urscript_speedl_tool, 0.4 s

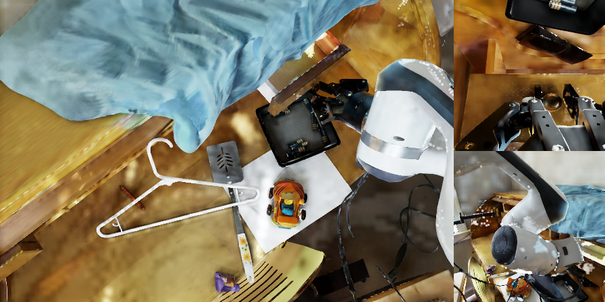R 204 775 321, -49 64 60, -77 0 -63, 23. Camera 968, 0 97 23, 100 0 0

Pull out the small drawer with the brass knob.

speedl(in_tool([0.019, 0.000, -0.022, 0.00, 0.00, 0.00]), a=5)
rq_move(255)
